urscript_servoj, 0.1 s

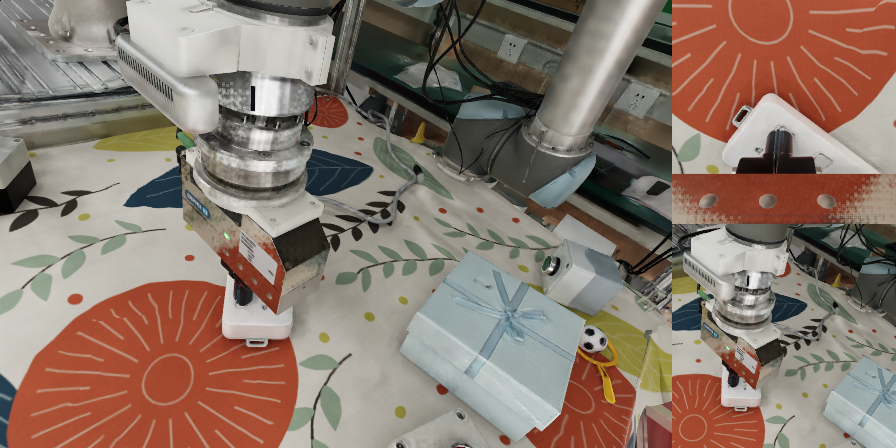R joints -7 -74 95 -112 -90 -7, 583 37 44, 0 0 -100, 1 -100 0, 0. Camera 754 252 368, -65 -46 -61, -69 69 21
servoj([-0.1263, -1.2891, 1.6618, -1.9559, -1.5697, -0.1276])
rq_move(255)

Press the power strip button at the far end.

servoj([-0.1261, -1.2876, 1.6659, -1.9617, -1.5699, -0.1272])
